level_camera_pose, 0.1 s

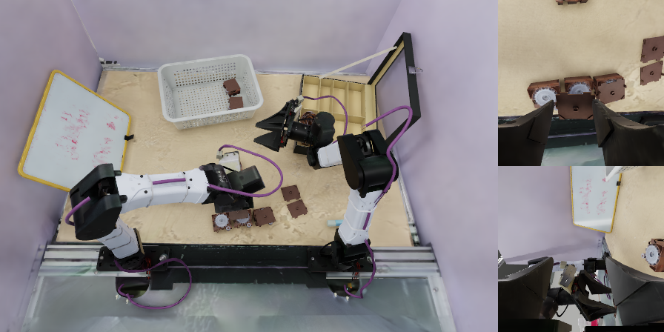R 66 795 533, -96 -1 28, -1 100 1, 78. L 3 881 331, 12 91 40, 98 -18 11, 56. Camera 975, 4 89 46, 100 -4 0
R517699383404499528499600501078 L501720333512591540598482511056

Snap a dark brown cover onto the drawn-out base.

L499711342534578552587452515015
